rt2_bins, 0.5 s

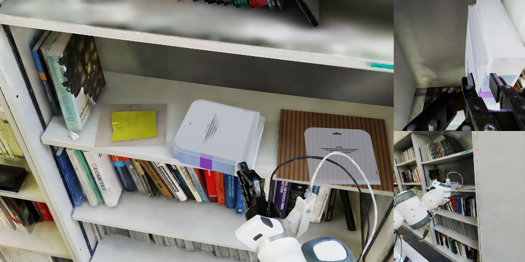R 662 -43 501, 94 35 -1, -1 -1 -100, 23. Camera -5 -4 1354, 68 7 -73, 9 -100 -1

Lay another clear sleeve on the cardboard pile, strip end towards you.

0 128 128 128 128 128 128 183
